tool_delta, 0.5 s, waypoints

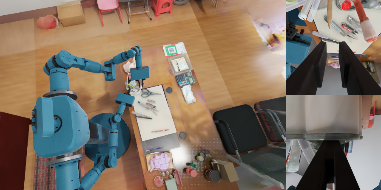R -113 1266 457, 25 37 89, -96 0 27, 0. L -13 1173 463, 7 80 -60, 98 6 20, 15. Camera 1362, 0 95 31, 100 0 0

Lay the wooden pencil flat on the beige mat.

R500500500500500500500 L507495510492500499498
